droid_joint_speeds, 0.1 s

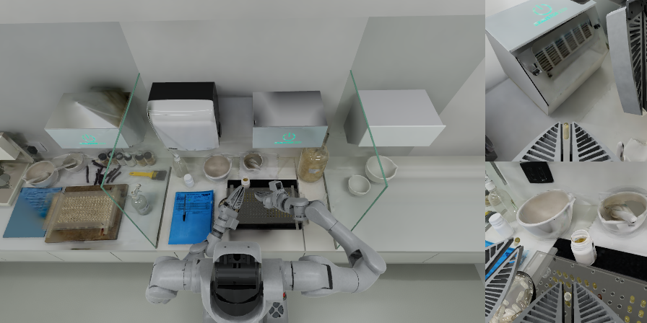R joints -45 -61 -21 -129 89 -43 -22, 499 -73 103, 55 52 -65, 46 -84 -28, 9. L joints 55 23 35 -74 45 -32 45, 511 11 135, 82 -47 34, -10 -69 -72, 9. Camera -196 -36 1421, 56 3 -83, 1 -100 -3

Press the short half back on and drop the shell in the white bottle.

[-0.10, 0.27, 0.14, -0.05, 0.59, 0.22, -0.63, 0.93, 0.00, 0.00, 0.00, 0.00, 0.00, 0.00, 0.00, 0.94]
